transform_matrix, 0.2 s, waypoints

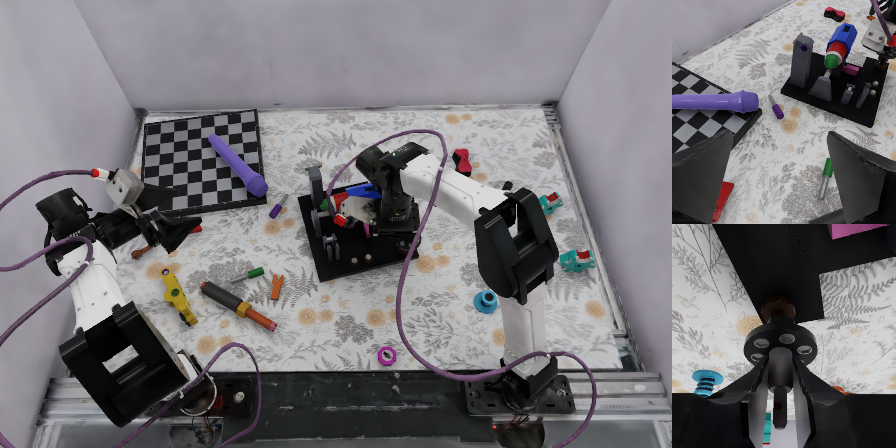R 319 -114 80, 1 0 -100, 100 -1 1, 18. L 300 322 236, 65 -75 -9, -75 -66 1, 80. Camera -181 24 963, 51 2 -86, 0 -100 -2
right matrix: 0.006 1.000 0.006 0.319 1.000 -0.006 -0.002 -0.114 -0.002 0.006 -1.000 0.080; gripper: 0.018
left matrix: 0.068 -0.753 0.655 0.300 -0.059 -0.658 -0.751 0.322 0.996 0.012 -0.089 0.236; gripper: 0.080

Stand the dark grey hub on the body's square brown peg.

right matrix: 0.010 1.000 0.003 0.317 1.000 -0.010 0.004 -0.112 0.004 0.003 -1.000 0.080; gripper: 0.004
left matrix: 0.067 -0.753 0.654 0.299 -0.059 -0.657 -0.751 0.322 0.996 0.012 -0.088 0.236
